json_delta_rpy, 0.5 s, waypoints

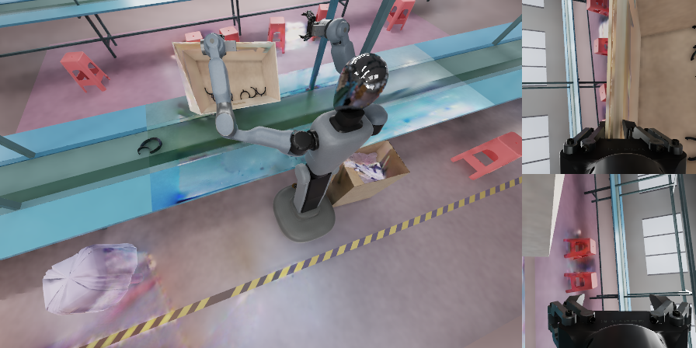R 705 -89 623, 95 19 -26, 28 -7 96, 90. L 713 383 591, 87 -27 -42, -40 12 -91, 19. Camera -431 550 1150, 44 -15 -89, -33 -95 0

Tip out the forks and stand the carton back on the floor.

{"right": {"position": {"x": 0.0, "y": -0.2, "z": 0.0}, "rotation": {"roll": 0.0, "pitch": -0.1, "yaw": 0.1}, "grip": 0.86}, "left": {"position": {"x": 89.0, "y": -151.0, "z": 15.7}, "rotation": {"roll": -0.9, "pitch": -2.0, "yaw": 5.0}, "grip": 0.00}}
